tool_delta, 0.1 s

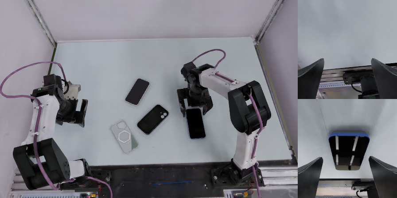R 187 931 445, 1 100 -3, 99 -1 10, 88. L -337 857 366, 3 98 19, 99 -1 -11, 88. Camera 972, -2 87 48, 100 2 0

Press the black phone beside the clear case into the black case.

R501500497500500500501 L500500500500500500501
